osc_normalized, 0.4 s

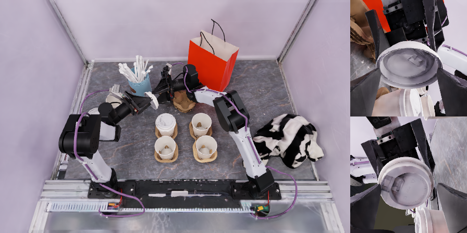R 390 125 151, -23 97 0, 5 1 -100, 85. L 359 155 156, 69 -72 4, -31 -25 92, 80. Camera -172 4 953, 49 3 -87, 1 -100 -3

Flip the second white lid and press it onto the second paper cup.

[0.000, -0.003, -0.002, 0.000, 0.000, 0.000, -1.00, 0.000, 0.000, 0.002, 0.003, -0.005, -0.001, -0.92]
